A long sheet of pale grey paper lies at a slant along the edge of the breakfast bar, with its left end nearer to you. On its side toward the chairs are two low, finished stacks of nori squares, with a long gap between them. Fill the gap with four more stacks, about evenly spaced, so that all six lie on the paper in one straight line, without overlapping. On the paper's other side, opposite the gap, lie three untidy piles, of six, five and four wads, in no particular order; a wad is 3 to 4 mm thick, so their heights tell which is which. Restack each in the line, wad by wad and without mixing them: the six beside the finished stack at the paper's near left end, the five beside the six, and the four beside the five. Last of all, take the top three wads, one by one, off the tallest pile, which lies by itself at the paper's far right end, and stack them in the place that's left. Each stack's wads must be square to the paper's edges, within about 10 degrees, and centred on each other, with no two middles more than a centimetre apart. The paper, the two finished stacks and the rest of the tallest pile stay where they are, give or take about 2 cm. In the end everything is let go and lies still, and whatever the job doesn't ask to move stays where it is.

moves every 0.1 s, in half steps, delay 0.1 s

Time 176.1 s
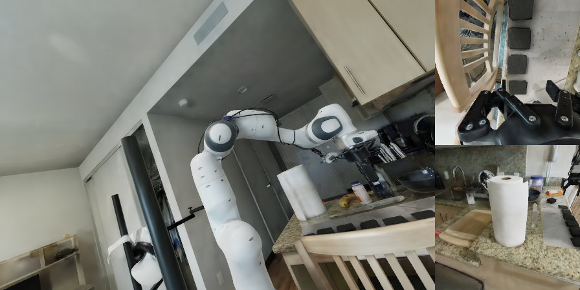C487 R638557416501600500556500583075e521462409

R496496500
R498498500
hold
hold
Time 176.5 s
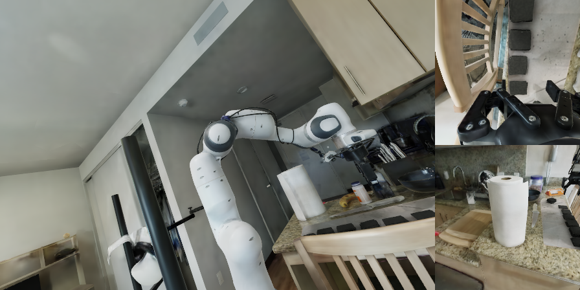C487 R637556416500600500556500583075e520462409

hold
hold
hold
hold
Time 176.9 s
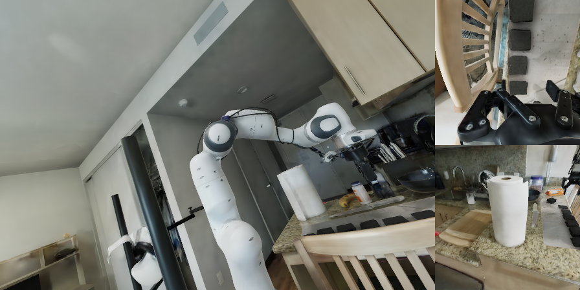C487 R637556416500600500556500583075e520462409

hold
hold
hold
hold
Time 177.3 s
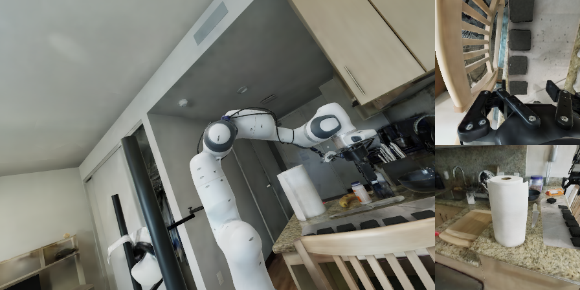C487 R637556416500600500556500583075e520462409

hold
hold
hold
hold
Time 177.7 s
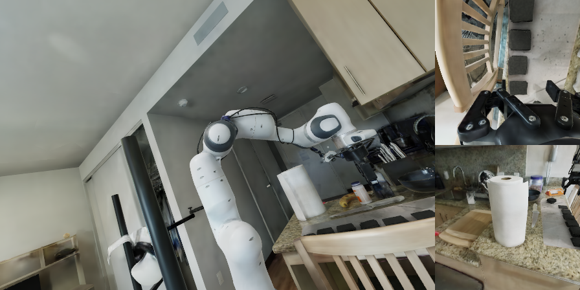C487 R637556416500600500556500583075e520462409

done
